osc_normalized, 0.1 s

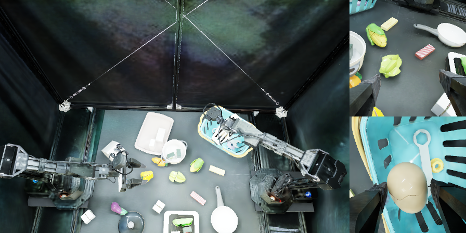R 225 -213 172, 29 10 -95, 70 -70 14, 42. L 31 121 167, 7 -96 -28, -95 -15 28, 60. Camera -224 22 1237, 44 -2 -90, 2 -100 3

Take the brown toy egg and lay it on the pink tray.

[-0.010, 0.023, 0.015, -0.005, -0.027, 0.046, -0.06, 0.044, -0.019, 0.016, -0.014, 0.008, 0.029, -1.00]
